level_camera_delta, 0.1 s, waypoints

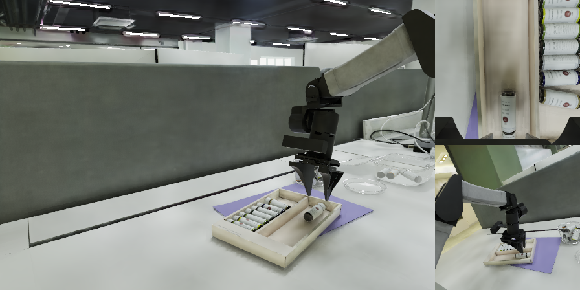R 243 270 654, -22 96 -20, -72 -2 69, 43. Camera 330, -1 21 98, 100 3 0

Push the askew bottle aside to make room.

R490484488519500477501
